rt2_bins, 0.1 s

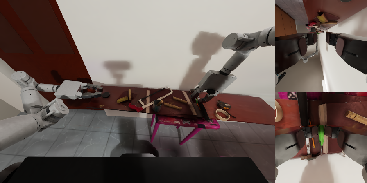R 521 -479 56, 1 13 -99, 16 98 13, 20. L 562 291 135, 8 -98 -20, 100 8 5, 44. Base. Camera 59 0 633, 71 0 -70, 0 -100 0

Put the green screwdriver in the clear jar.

0 119 158 145 156 138 100 205 128 128 128 128 128 128 137 128 128 129
